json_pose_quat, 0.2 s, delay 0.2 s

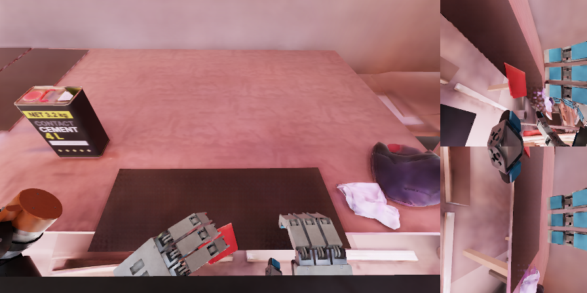R 292 -156 54, 60 3 -80, -69 52 -50, 70, tips -101 -54 142, -118 -138 144, -92 -157 141, -65 -174 139. L 257 33 62, 46 -46 -76, 71 -32 63, 65, tips -102 57 140, -112 136 142, -85 152 141, -55 163 136. Base. Head 0 47. Camera 128 1 603, 68 -1 -73, -1 -100 1
{"right": {"position": [0.292, -0.156, 0.054], "rotation": [0.284, -0.471, 0.823, -0.142], "gripper": 0.070, "thumb": [-0.101, -0.054, 0.142], "index": [-0.118, -0.138, 0.144], "middle": [-0.092, -0.157, 0.141], "ring": [-0.065, -0.174, 0.139]}, "left": {"position": [0.257, 0.033, 0.062], "rotation": [0.337, 0.807, 0.476, 0.087], "gripper": 0.065, "thumb": [-0.102, 0.057, 0.140], "index": [-0.112, 0.136, 0.142], "middle": [-0.085, 0.152, 0.141], "ring": [-0.055, 0.163, 0.136]}, "base": [0.000, 0.000, 0.000], "head": [0.000, 0.819]}

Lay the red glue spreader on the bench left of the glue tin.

{"right": {"position": [0.286, -0.155, 0.041], "rotation": [0.302, -0.482, 0.808, -0.153], "gripper": 0.071}, "left": {"position": [0.251, 0.029, 0.048], "rotation": [0.355, 0.809, 0.455, 0.112], "gripper": 0.067, "middle": [-0.084, 0.151, 0.140], "ring": [-0.055, 0.164, 0.136]}, "head": [0.000, 0.817]}
